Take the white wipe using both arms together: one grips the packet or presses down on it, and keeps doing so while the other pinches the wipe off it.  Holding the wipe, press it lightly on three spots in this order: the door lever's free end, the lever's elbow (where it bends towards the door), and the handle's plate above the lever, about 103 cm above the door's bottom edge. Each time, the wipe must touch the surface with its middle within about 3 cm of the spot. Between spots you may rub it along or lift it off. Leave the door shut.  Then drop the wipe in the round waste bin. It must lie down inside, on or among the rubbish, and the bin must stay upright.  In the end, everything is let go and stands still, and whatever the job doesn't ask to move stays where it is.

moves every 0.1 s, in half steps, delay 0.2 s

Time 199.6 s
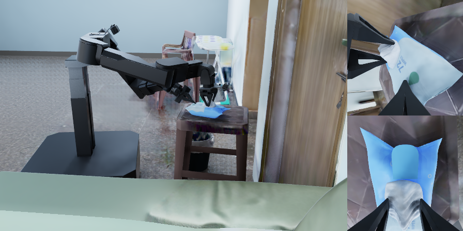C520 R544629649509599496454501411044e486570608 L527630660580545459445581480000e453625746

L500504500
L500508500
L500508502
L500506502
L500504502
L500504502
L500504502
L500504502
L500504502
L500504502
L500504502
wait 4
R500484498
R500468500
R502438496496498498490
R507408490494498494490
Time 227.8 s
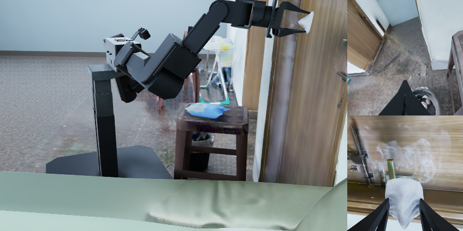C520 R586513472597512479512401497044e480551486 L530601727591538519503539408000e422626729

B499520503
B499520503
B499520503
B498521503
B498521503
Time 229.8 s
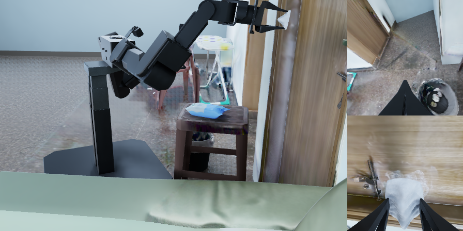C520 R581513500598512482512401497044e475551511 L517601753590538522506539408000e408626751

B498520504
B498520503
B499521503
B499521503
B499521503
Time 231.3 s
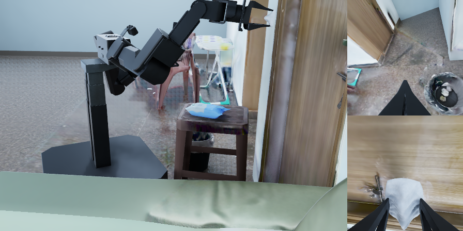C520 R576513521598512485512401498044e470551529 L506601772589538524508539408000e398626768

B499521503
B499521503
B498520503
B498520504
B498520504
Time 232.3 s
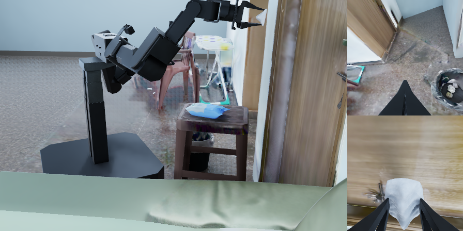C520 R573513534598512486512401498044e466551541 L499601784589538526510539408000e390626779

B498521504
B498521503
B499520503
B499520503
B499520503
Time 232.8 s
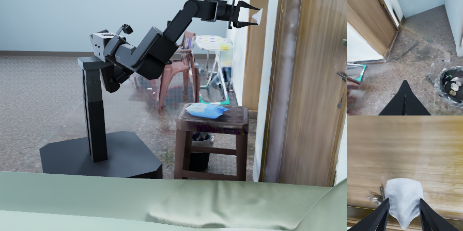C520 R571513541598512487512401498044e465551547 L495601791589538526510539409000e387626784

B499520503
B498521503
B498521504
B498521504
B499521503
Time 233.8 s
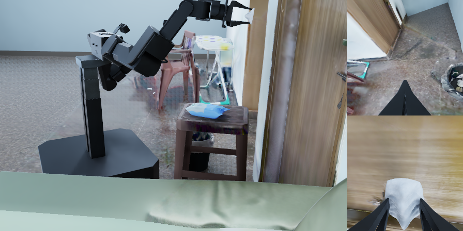C520 R568513555599512489512401498044e461551559 L487601803588538528512539409000e379626795

B499520503
B498520503
B498520503
B498520503
B499521503
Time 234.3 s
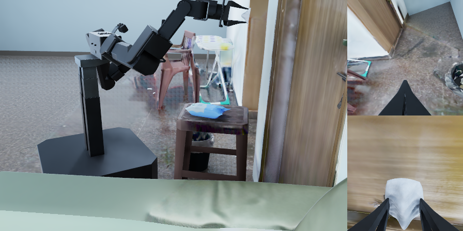C520 R566513562599512490512401498044e459551565 L484601809588538528513539409000e376626800

B499521503
B499521504
B499521504
B498521504
B498521503
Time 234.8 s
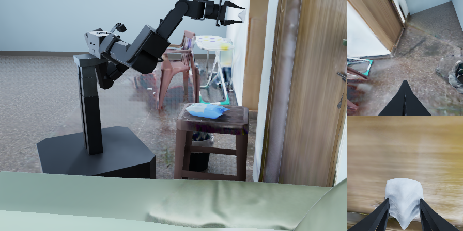C520 R564513569599512490512401498044e457551571 L480601815588538529513539409000e372626805

B498521503
B499521503
B499521503
B499520503
B499520503
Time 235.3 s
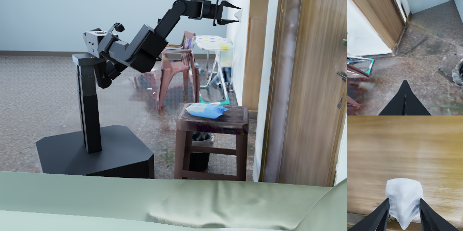C520 R562513576599512491512401499044e455551577 L476601822588538530514539409000e368626811

B499520504
B499520504
B499521503
B499516502
B499511502
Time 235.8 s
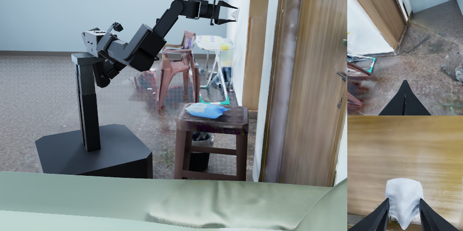C520 R560513582599512492512401499044e453551583 L472601828587538531515539409000e364626816

B499506501
hold
hold
hold
R497506514504502502490
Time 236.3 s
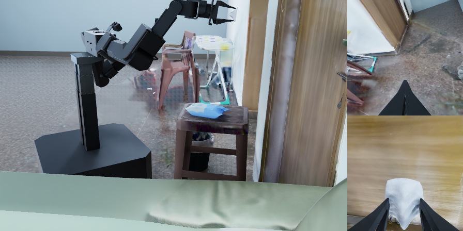C520 R559513585599512492512401499044e452551586 L470601830587538531515539409000e362626818

R495514527507502504490
R490534562510500507490
R486556583516500513490
R484578607515500519490
R481580621518500518490
R481586630517498520490
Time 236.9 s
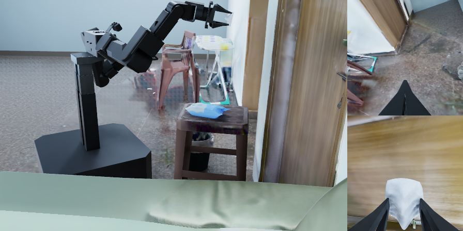C520 R556519598598519493518403484044e451552585 L470601830587538531515539409000e362626818

R480590632518498521490
R479590631519500519490
R477590635518498521490
R474590640518494521490
R475586643519494519490
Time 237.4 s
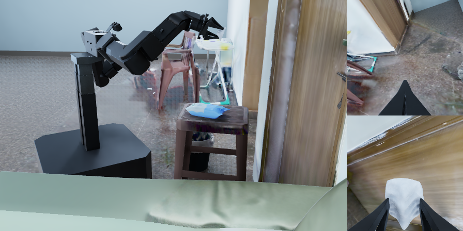C520 R552538627594535496530413460044e452551586 L470601830587538531515539409000e362626818

R474586649518494521490
R472588648520494522490
R471588645520494522490
R470590643520494522490e585482558
R469590640520494522490e593494569
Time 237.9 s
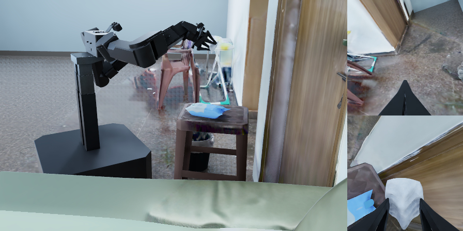C520 R548556659587548505541432440044e462544592 L470601830587538531515539409000e362626818

R469590640525494522490
R471580636522494518490
R471594632519494519490
R472604623518496521490
R473610617516498522490
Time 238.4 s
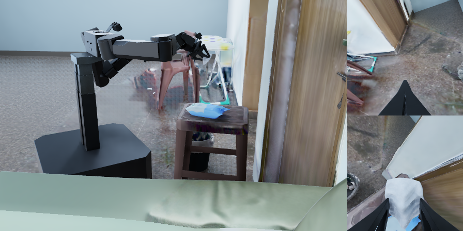C520 R543577690579559516550454426044e484543610 L470601830587538531515539409000e362626818

R476612610514498521490e565576595
R481612605515500519490e554592591
R491620590516504517490
R491622586512502520490
R493626578509504518490
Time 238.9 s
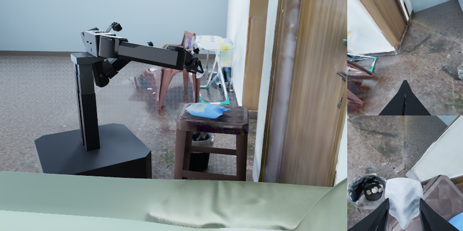C520 R537604717568568527556474421044e500557633 L470601830587538531515539409000e362626818

R497630571507506517490
R496640563506506519490
R501642555504506518490e485606558
R502646544500506518490e477604553
R505648539499506515490
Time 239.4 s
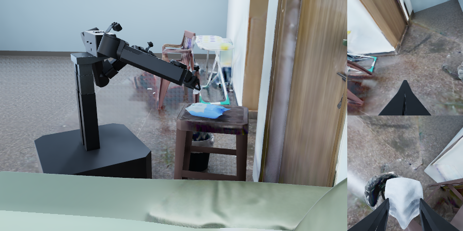C520 R535635736559574532558489419044e503580651 L470601830587538531515539409000e362626818

R507648533497506514490
R508648527495508518490
R508652524493508517490
R508652523494508515490e457572577
R507642517494508515490e455566578
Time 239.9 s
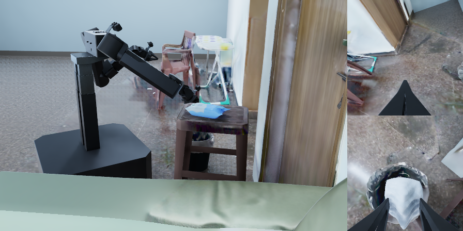C520 R535670747549581532559497419044e497600665 L470601830587538531515539409000e362626818

R507632508493510512490
R510594498494510508490
R511560492495508506490
R505530491498506504490
R504514488497506501490
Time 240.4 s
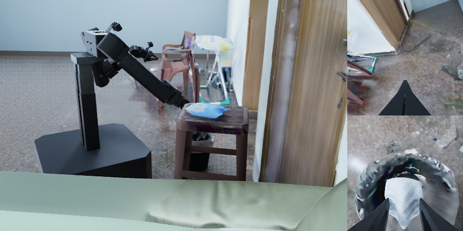C520 R535697754542586529557500418044e489612683 L470601831587538531515539409000e362626818

R495506497
R492504503
R492504503
R492504503
R492504503
R495502502
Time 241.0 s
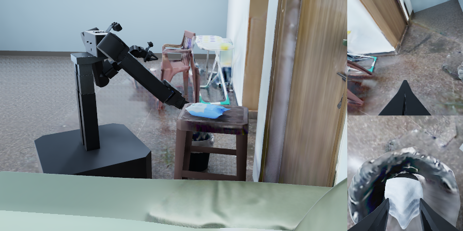C520 R536700753542586528556500417044e488613685 L470601831587538531515539409000e362626818

hold
hold
hold
hold
R500496500500500500540
R500496500500500500540
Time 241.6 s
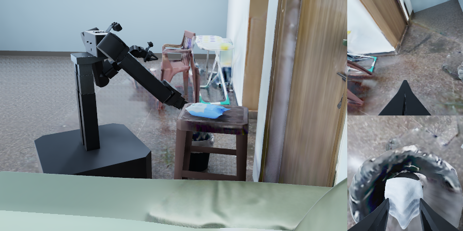C520 R536700753541587528556500417044e488613685 L470601831587538531515539409000e362626818

R500494500500500500540
R500494500500500500523
R499480497500500500508
R496468495
R489430494
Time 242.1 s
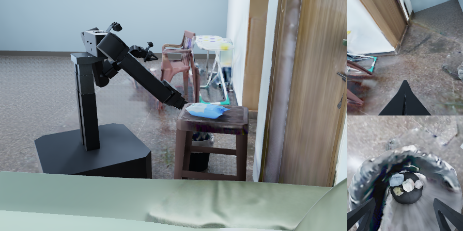C520 R535700753542587527555500417088e488613684 L470601831587538531515539409000e362626818

R490402485
R489382492504494497500
R489370503505492494500
R493392512506492492500e519470460
R493426510505492496500e509482473
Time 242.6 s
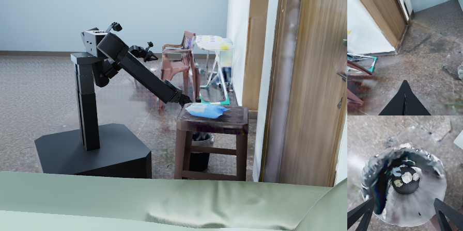C520 R531685749540588525553500415089e492609673 L470601831587538531515539409000e362626818

R495468502
R504486493
R509490491
R509492491
R508492493
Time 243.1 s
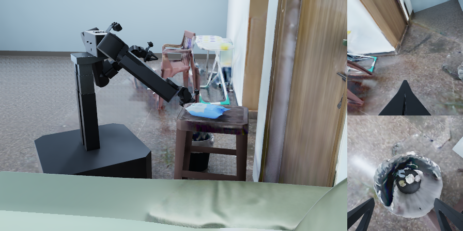C520 R529674751540587529556502417089e494606669 L470601831587538531515539409000e362626818

R505494498
R502494501
R501496503
R501496503
hold
